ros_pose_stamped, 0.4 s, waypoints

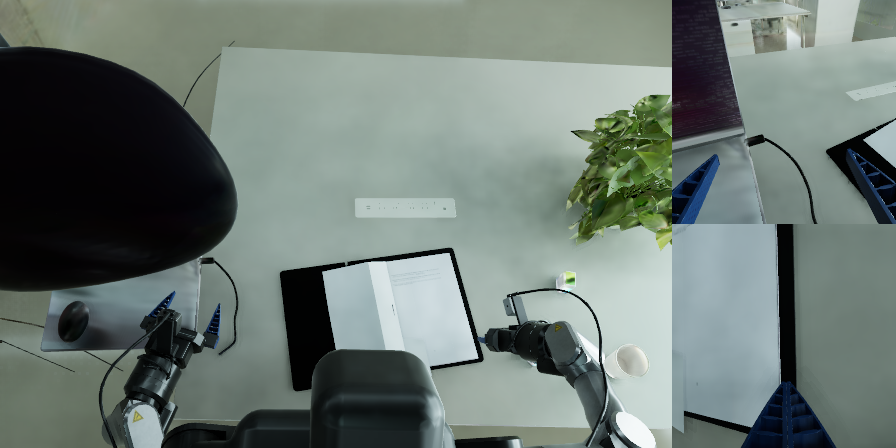R 333 -371 27, 27 45 -85, 16 -89 -42, 0. L 342 320 255, 94 -23 -25, -24 -97 -2, 101. Camera -1 25 1364, 44 -1 -90, 2 -100 2
right_pose: {position: {x: 0.3333, y: -0.3707, z: 0.0269}, orientation: {x: -0.961, y: -0.048, z: -0.151, w: 0.226}}
right_gripper: {position: 0.0000}
left_pose: {position: {x: 0.3422, y: 0.3205, z: 0.2550}, orientation: {x: 0.783, y: -0.100, z: 0.610, w: 0.068}}
left_gripper: {position: 0.1010}

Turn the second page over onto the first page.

right_pose: {position: {x: 0.3321, y: -0.3680, z: 0.0196}, orientation: {x: -0.961, y: -0.048, z: -0.150, w: 0.226}}
